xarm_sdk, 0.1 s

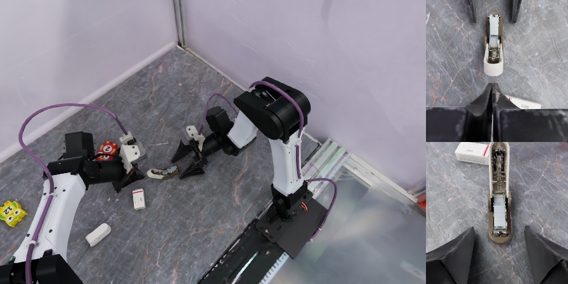R 322 -177 18, 32 93 -18, 95 -32 0, 59. L 358 -73 71, -25 -75 -62, -95 32 0, 0. Camera -1 8 805, 34 -36 -87, -72 -70 1
right.set_servo_cartesian([321.8, -176.6, 18.4, -179.3, -79.5, 70.5])
right.set_gripper_position(592)
left.set_servo_cartesian([358.1, -72.9, 71.4, 179.9, -52.0, -108.3])
left.set_gripper_position(0)

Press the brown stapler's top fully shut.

right.set_servo_cartesian([323.6, -176.9, 19.5, -180.7, -79.7, 71.8])
right.set_gripper_position(599)
